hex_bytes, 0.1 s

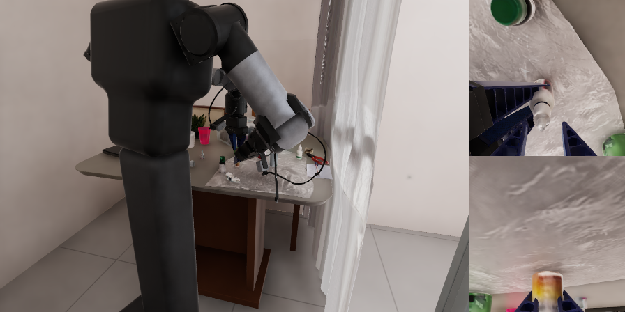R 11 424 1059, -43 76 49, -76 0 -66, 16. L 8 367 1063, -3 100 -2, -60 0 80, 30. Camera 442, 0 35 94, 100 0 0

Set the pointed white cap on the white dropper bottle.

800800800800800800FFF8008008007F57FA817B3F
